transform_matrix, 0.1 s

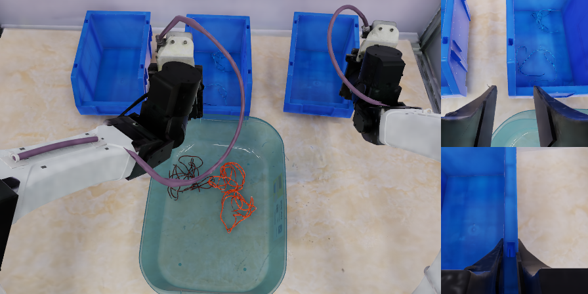R 534 -311 99, 91 -18 -38, -17 -98 5, 11. L 453 62 143, 93 -5 -36, -4 -100 3, 40. Camera -3 4 725, 49 -3 -87, 0 -100 3
right matrix: 0.384 -0.174 0.907 0.534 -0.021 -0.983 -0.180 -0.311 0.923 0.050 -0.381 0.099; gripper: 0.011
left matrix: 0.364 -0.041 0.931 0.453 0.011 -0.999 -0.049 0.062 0.931 0.028 -0.363 0.143; gripper: 0.040

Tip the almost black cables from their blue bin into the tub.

right matrix: 0.360 -0.003 0.933 0.539 -0.044 -0.999 0.014 -0.282 0.932 -0.046 -0.360 0.083; gripper: 0.000
